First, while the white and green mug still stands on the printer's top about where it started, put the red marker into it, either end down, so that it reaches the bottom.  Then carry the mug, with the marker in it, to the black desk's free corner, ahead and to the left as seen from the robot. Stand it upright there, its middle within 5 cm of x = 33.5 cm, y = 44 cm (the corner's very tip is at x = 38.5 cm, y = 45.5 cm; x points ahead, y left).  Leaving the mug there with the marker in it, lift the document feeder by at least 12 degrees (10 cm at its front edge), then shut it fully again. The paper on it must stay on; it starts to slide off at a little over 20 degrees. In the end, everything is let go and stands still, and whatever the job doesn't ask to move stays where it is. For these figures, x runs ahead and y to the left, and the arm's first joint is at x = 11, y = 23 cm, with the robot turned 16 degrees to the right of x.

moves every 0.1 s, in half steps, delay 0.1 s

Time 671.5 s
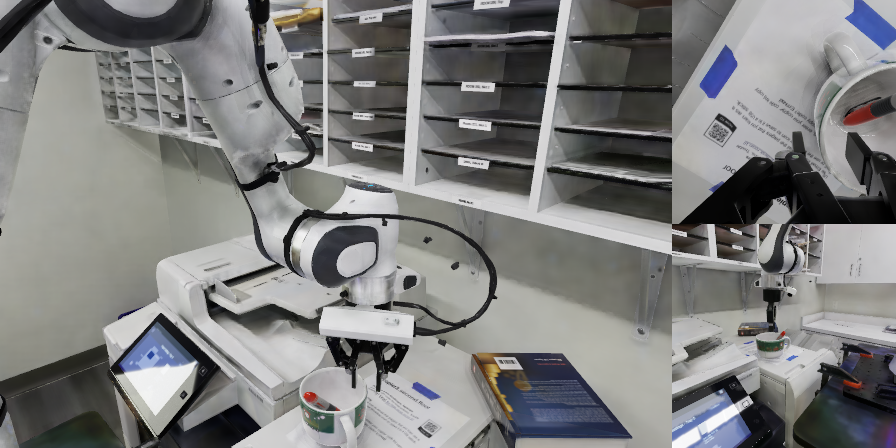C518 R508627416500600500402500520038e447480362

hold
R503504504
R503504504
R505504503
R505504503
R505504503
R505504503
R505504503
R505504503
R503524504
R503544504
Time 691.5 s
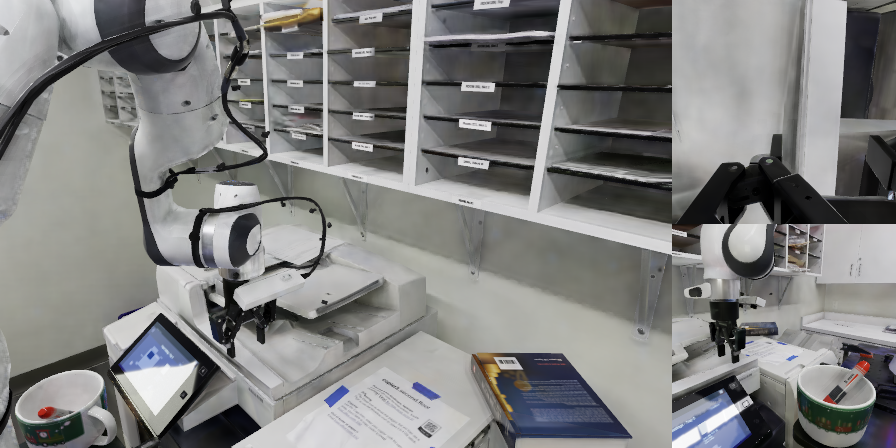C518 R449634453498600500428499431067e437483376

R500506498
R498506498
R498504498
hold
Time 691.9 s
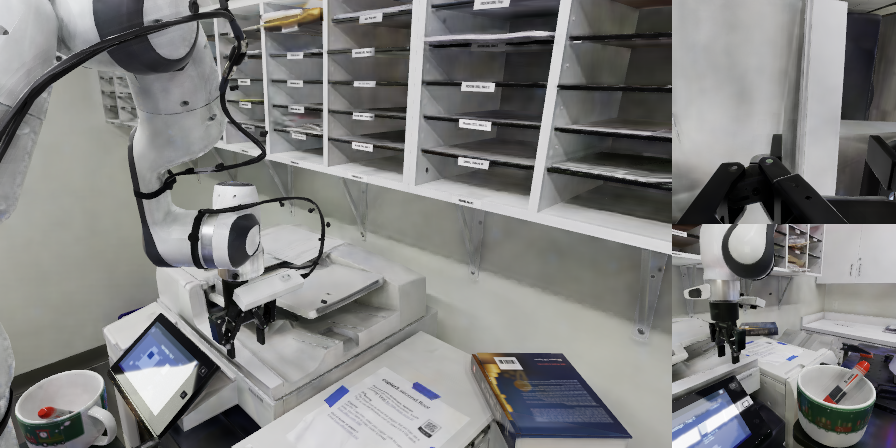C518 R449635453499600500428499431067e437483377

hold
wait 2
R502518500
R502538502
R500548502
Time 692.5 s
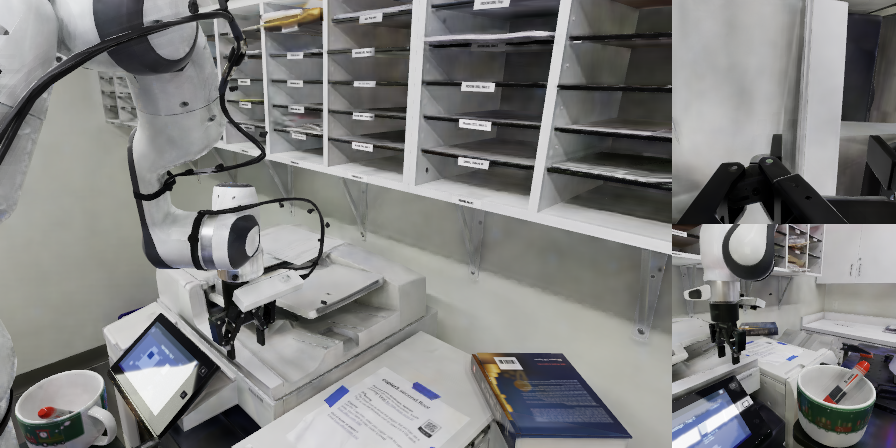C518 R449636452499600500428500431067e437484378

R500550502
R499536504
R499522506
R501508506500502500489
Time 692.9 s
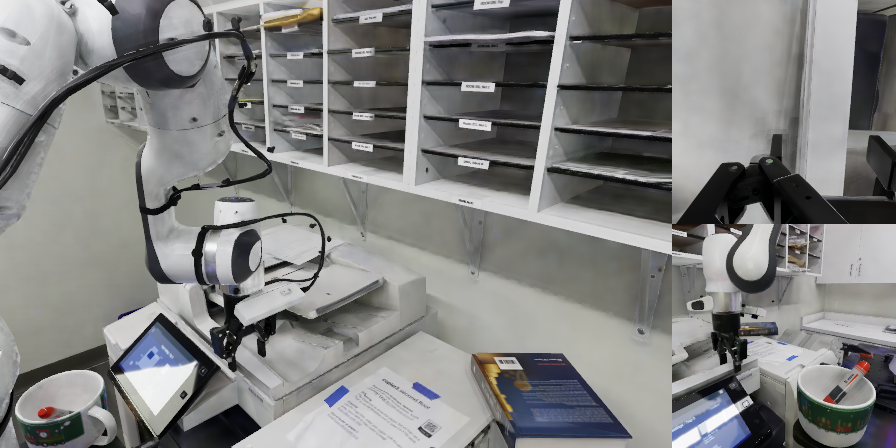C518 R449642452499600500428499431067e438487381

R501498506500502500489
R501496504500500498484
R500496502500500500493
R500498500500500500494
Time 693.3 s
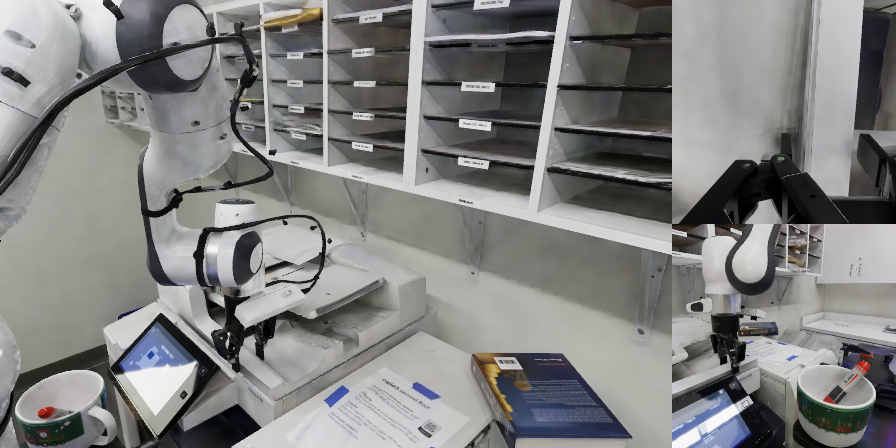C518 R449643453499600500428499431051e439488382

R500498500
hold
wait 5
R500498500500500500460
R500498498500500500460
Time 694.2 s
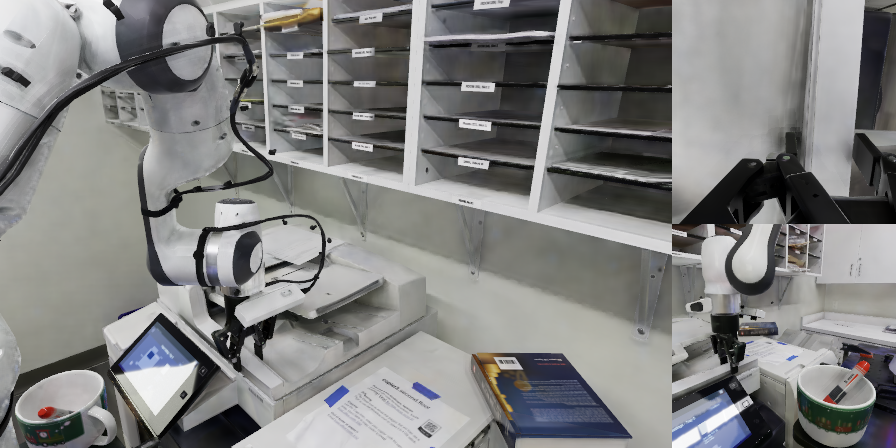C518 R449643453499600500428499431047e438488382

R500498498500500500460
R500498500500500500464
R500498500500500500464
R500498500500500500464
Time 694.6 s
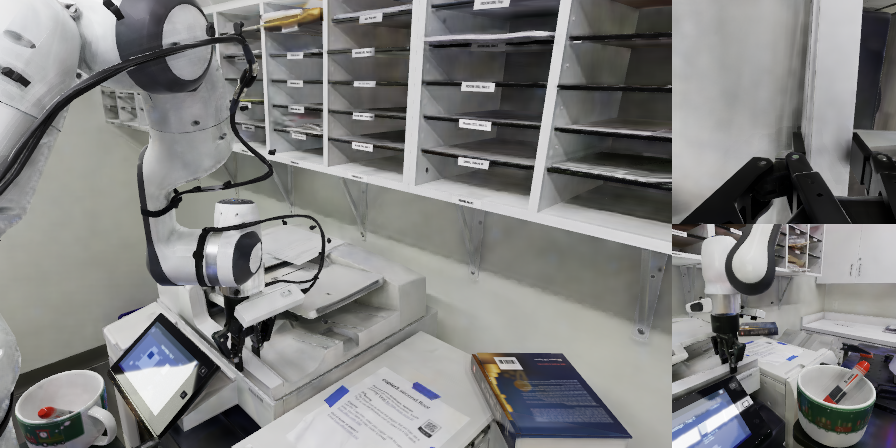C518 R449643453499600500428499431037e438488382

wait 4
R500494500
R498492498
R497488496
R495482497
R495476495
R493470495
R495460495498500502490
R495452495
R495440497495500505490
R497430496493500507490
R498420498491500507490
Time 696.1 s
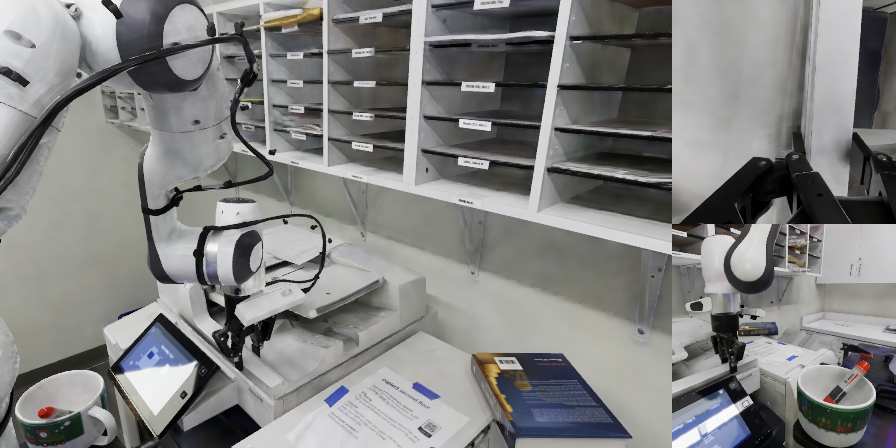C518 R449642453498600499427498431037e439488381

R500416498493500507490
R500414500493500507490
R500412500493498507490
R502410502491498509490
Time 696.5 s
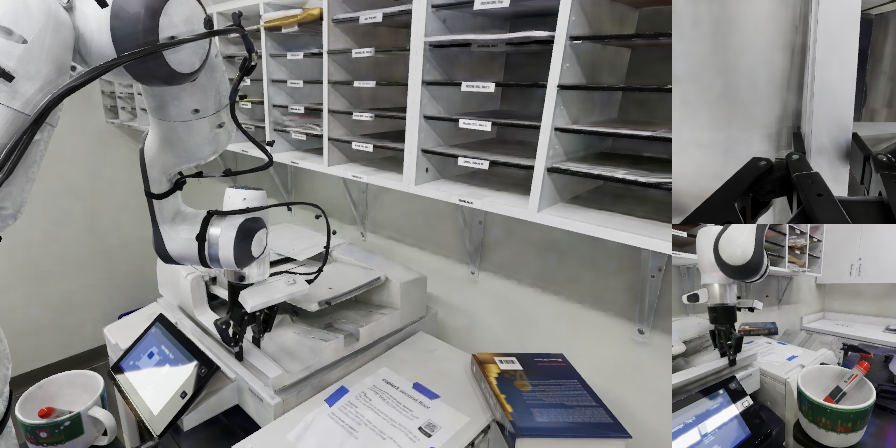C518 R449636453494600495427493432037e439486378

R503406504491498509490
R505404503491498509490
R505404505491498509490
R507406507491498509490
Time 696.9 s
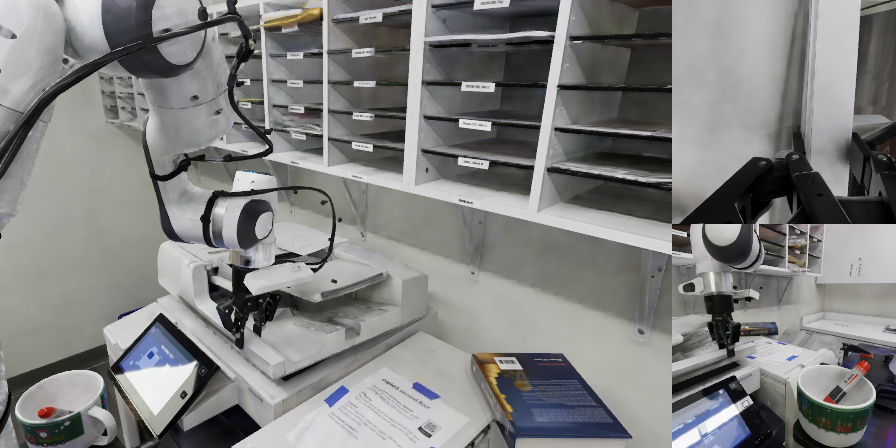C518 R450630453490599491428487432037e439484376

R507406507491498509490
R509408509493498509490
R509408509493498509490
R510414511495498509490
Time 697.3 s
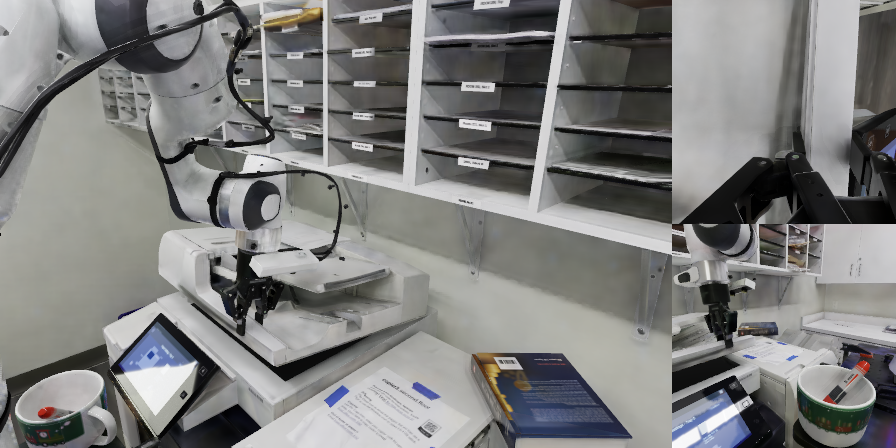C518 R451623454486598487428481433037e438483374

R510418511495498509490
R507430509497498507490
R507438507
R505446505
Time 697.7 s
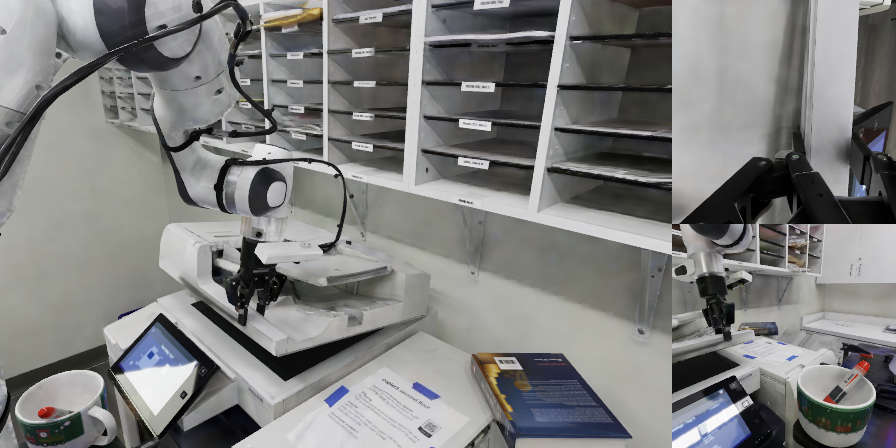C518 R452619455483597484429477434037e438482374

R505448505
R505450505
R505450505
R505454505
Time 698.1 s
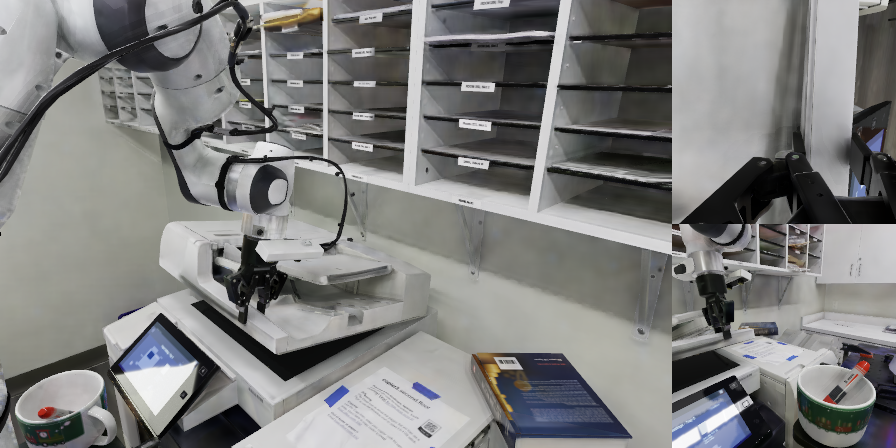C518 R452617455483597483429476434037e438482373

R503462504
R500476500
R496488499
R495494497
